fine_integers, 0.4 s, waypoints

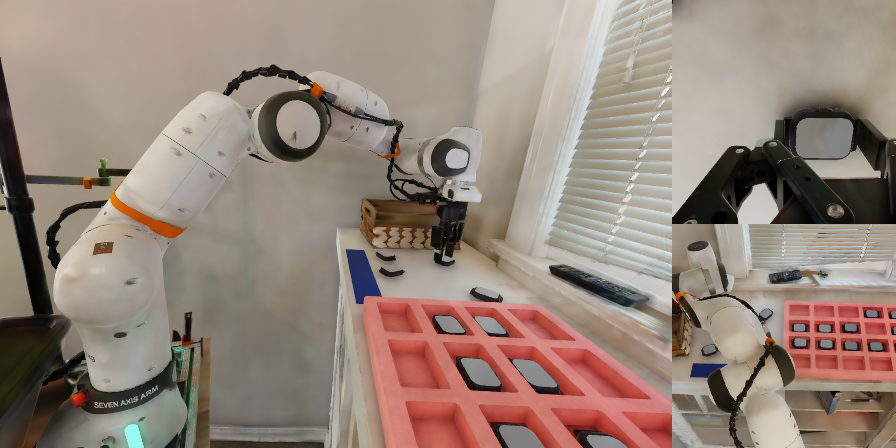R 725 62 20, -1 -1 -100, 95 32 -1, 59. Camera 150 -474 286, 39 89 -26, 92 -38 7
72537,6161,2050,-18330,-25504,183,5943

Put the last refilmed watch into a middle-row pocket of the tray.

72687,6132,3727,-18341,-25508,28,5911
